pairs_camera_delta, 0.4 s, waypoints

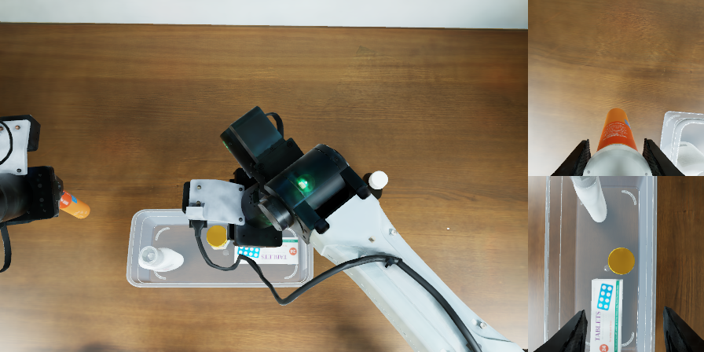R -44 64 596, -43 29 85, -2 -95 31, 46. L -318 19 576, -5 -8 100, 99 -11 4, 33. Camera 790, 0 -29 -96

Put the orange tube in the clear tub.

R: position x=+55 y=-15 z=-1 rotation rx=+1.0 ry=+0.9 rz=+3.1 grip=+1 | L: position x=+37 y=-1 z=-25 rotation rx=+2.7 ry=+2.6 rz=+7.5 grip=-11
